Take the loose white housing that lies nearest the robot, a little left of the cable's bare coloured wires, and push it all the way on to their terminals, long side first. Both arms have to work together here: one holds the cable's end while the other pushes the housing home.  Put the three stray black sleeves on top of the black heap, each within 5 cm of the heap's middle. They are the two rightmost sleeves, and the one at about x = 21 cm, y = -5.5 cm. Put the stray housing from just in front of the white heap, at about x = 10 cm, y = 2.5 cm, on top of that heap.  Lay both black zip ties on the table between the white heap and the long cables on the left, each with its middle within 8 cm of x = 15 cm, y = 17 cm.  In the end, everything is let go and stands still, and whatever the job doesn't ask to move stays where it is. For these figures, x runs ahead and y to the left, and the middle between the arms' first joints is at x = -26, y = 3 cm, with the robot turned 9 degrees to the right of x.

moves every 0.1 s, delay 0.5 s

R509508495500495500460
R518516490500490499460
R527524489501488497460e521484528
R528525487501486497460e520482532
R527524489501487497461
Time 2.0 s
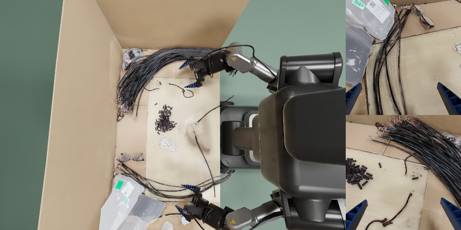C584 R515741326421558479474499596101e630700313 L510741174422557524530500595101e625701177

R525522490500489498477
R525522488500490498493
R525522488500491497500e507491512
R515513493500494498500e505492513
R512512495500494498500
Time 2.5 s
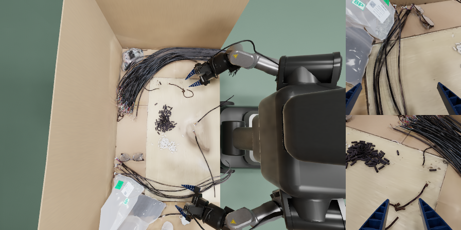C584 R525749320428559463453498589025e635695321 L510741174422557524530500595101e625701177

R510512493500493499500
R509512492500493499500
R506509493500495500500
R504506494500496500500
R501505495
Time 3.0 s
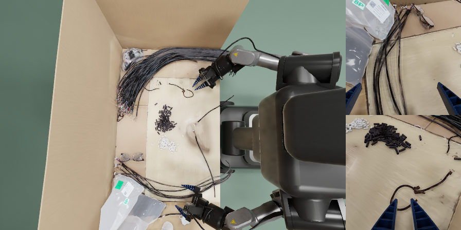C584 R534757316435561454441499581018e637692325 L510741174422557524530500595101e625701177

R498504495
R498504495500498500500
R497504495e496500504
R497504496
R498504496
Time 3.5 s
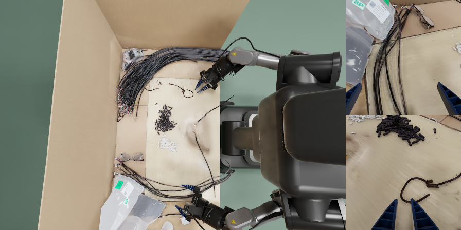C584 R537762313440561449435499576018e636692326 L510741174422557524530500595101e625701177

R498503497
R498501498
R498500499
hold
hold
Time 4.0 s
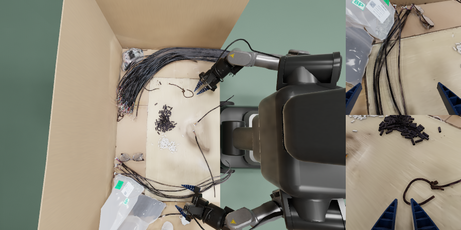C584 R537764311441562448434500575018e635693327 L510741174422557524530500595101e625701177

R498501498500499500500
R497503498
R497504498
R498503498
R498502498
R497503498
R497504498
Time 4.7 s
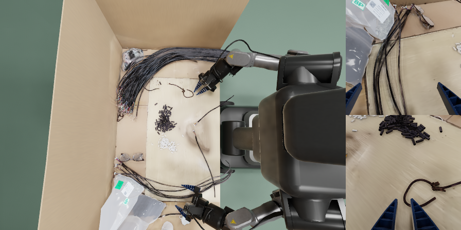C584 R536765311441562447433500574018e634694327 L510741174422557524530500595101e625701177

R497503498
R497502498500499500500
R497503498
R497504498
R498503498
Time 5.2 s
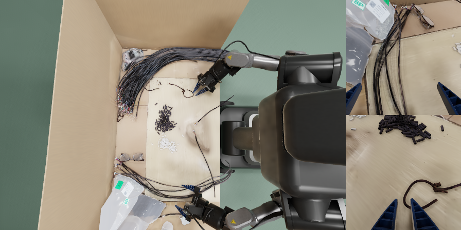C584 R535766310442562447433500574018e632694327 L510741174422557524530500595101e625701177

R498502498
R497503498
R497504498500499500500
R498502498
R499502499
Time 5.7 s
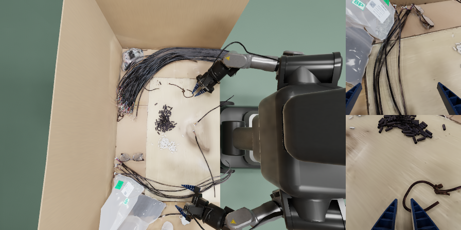C584 R534768309442562447432500574018e631695327 L510741174422557524530500595101e625701177

R500504499
R499505499
R499504499
R499503499
R499504499
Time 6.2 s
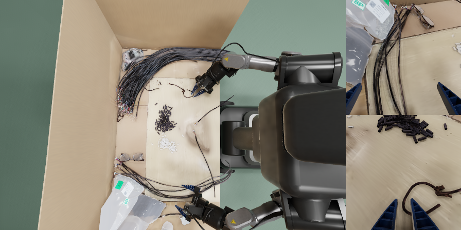C584 R533769309442562447432500573018e629696327 L510741174422557524530500595101e625701177

R499504499
R499504499e498499504
R500504500e498499504
R500500500
R500500500500500500500
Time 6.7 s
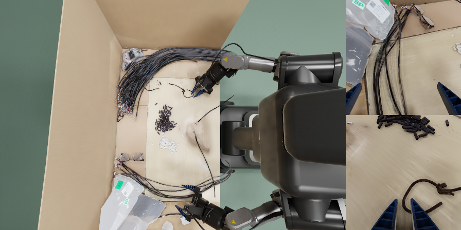C584 R533772309443562447432500573018e629696327 L510741174422557524530500595101e625701177

R500499500
hold
R501500501500500500483
R501500501500500500483
R501500500500500500494
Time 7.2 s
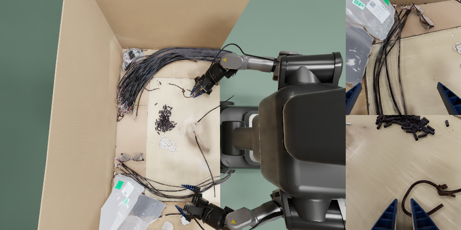C584 R532772308442561446432500573018e628697327 L510741174422557524530500595101e625701177

hold
hold
hold
hold
hold
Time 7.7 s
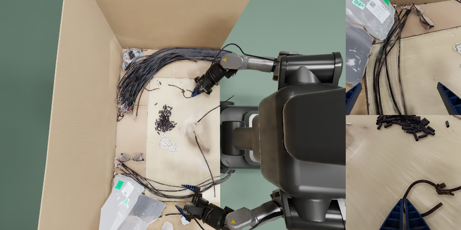C584 R532772308442561446432500573003e628696327 L510741174422557524530500595101e625701177

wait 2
R500487499
R500474497
R499474485501496500499
R500481473501493500499
R500485468500492500498
R500492467499492500499
R498497464500492500499
R496498461500492500499
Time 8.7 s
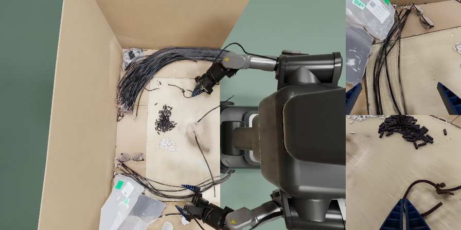C584 R532764306443561446431500573003e630695328 L510741174422557524530500595101e625701177

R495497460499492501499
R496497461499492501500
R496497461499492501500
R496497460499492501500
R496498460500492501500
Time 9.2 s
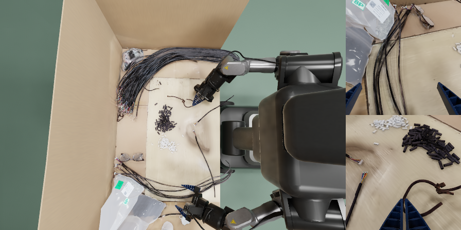C584 R532761289451562439422500563000e629696327 L510741174422557524530500595101e625701177

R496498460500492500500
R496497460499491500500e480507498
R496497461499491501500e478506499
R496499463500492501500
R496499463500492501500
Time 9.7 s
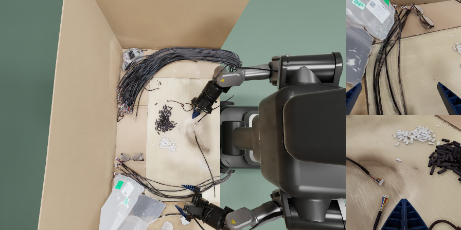C584 R531761271459562433415500552000e623700323 L510741174422557524530500595101e625701177

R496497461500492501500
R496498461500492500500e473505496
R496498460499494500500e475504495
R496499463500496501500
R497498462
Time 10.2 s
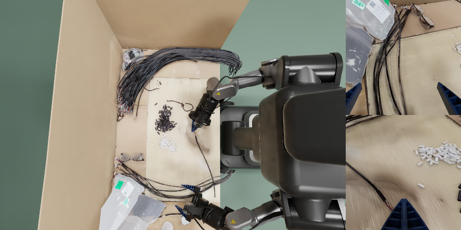C584 R530761250470561427408500538000e613703319 L510741174422557524530500595101e625701177

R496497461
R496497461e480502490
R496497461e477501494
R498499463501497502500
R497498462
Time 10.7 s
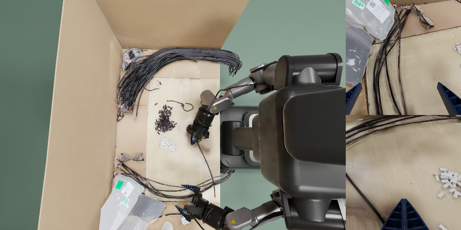C584 R529761234475561425405501532000e605705314 L510741174422557524530500595101e625701177

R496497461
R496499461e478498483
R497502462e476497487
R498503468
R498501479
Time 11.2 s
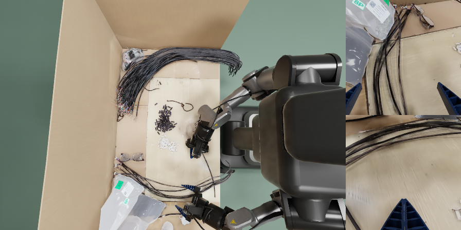C584 R528761215476561425405500531000e597706306 L510741174422557524530500595101e625701177

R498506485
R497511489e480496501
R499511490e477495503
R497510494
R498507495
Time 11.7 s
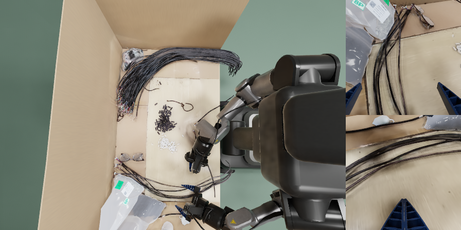C584 R527762199476561425405500531000e590706298 L510741174422557524530500595101e625701177

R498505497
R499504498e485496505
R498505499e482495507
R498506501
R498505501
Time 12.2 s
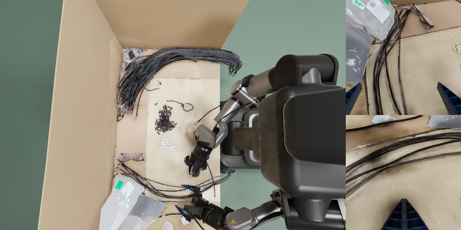C584 R527768195476561425405500531000e584704297 L510741174422557524530500595101e625701177

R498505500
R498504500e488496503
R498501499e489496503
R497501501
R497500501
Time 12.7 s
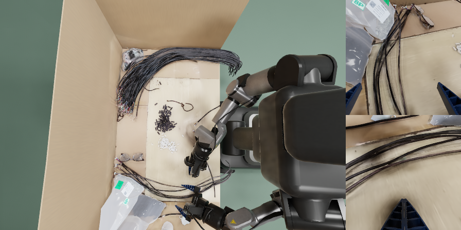C584 R527770194476561424405501531000e579703298 L510741174422557524530500595101e625701177

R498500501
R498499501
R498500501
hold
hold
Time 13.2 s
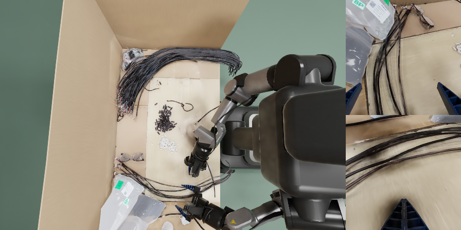C584 R527771194476561424405501531000e577702298 L510741174422557524530500595101e625701177

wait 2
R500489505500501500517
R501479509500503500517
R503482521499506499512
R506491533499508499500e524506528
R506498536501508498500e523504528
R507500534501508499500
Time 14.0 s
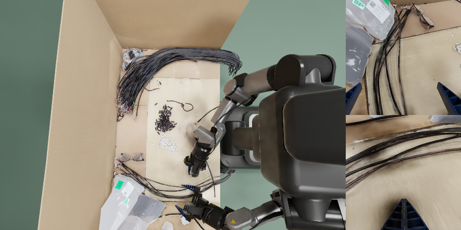C584 R526770195475561425405499531004e579703300 L510741174422557524530500595101e625701177

R506500535499509499500
R508504537500509498500
R506503536500508499500
R507502536500509499500
R506502537500509499500
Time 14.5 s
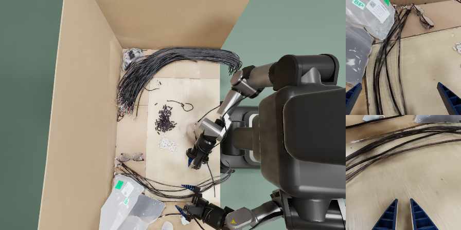C584 R527763208466561428409498542016e589705311 L510741174422557524530500595101e625701177

R507501536500509499500
R506502538500509499500
R506502536500509499500
R506502537500509499500e532492507
R507501537499509499500e533491506
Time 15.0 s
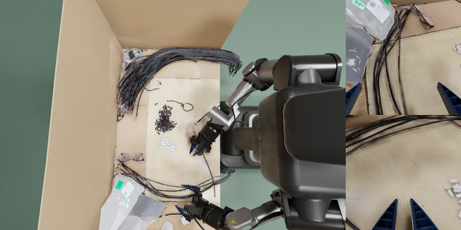C584 R530764226457561434416499554016e603704320 L510741174422557524530500595101e625701177

R507503537500509498500
R507503537501509499500
R506501538500509499500
R507502537500508499500
R506502537500509499500e524488503
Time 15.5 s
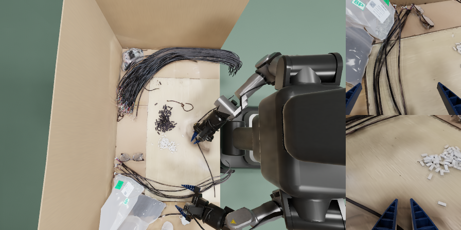C584 R532764244447560440425499566016e616701326 L510741174422557524530500595101e625701177

R507502537500509499500e525488501
R506502537500509499500
R506502537500508499500
R506502536500508499500
R506502532501507499500
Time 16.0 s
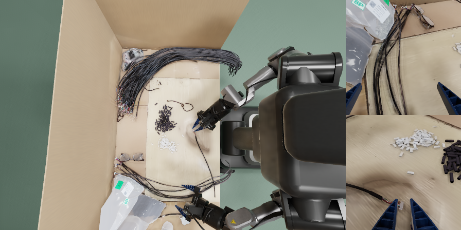C584 R534764261440561449435499576016e627695330 L510741174422557524530500595101e625701177

R505501520500505499500
R504501516500504500500
R503501516500504500500
R503503517500504499500
R502503514500503499500
